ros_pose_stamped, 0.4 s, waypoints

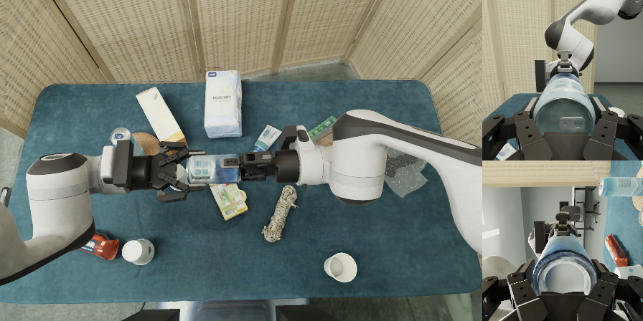R 424 -18 272, -3 100 1, 0 1 -100, 68. L 423 40 272, 3 -100 0, -100 -3 1, 62. Camera 230 -35 876, 33 -2 -94, -3 -100 2
right_pose: {position: {x: 0.4244, y: -0.0178, z: 0.2715}, orientation: {x: -0.703, y: -0.010, z: 0.012, w: 0.711}}
right_gripper: {position: 0.0682}
left_pose: {position: {x: 0.4231, y: 0.0397, z: 0.2724}, orientation: {x: 0.510, y: -0.492, z: 0.505, w: 0.493}}
left_gripper: {position: 0.0617}

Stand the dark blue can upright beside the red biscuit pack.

right_pose: {position: {x: 0.4267, y: -0.0442, z: 0.2697}, orientation: {x: -0.706, y: -0.008, z: 0.010, w: 0.708}}
right_gripper: {position: 0.0848}
left_pose: {position: {x: 0.4225, y: 0.0509, z: 0.2725}, orientation: {x: 0.512, y: -0.493, z: 0.504, w: 0.491}}
left_gripper: {position: 0.0218}
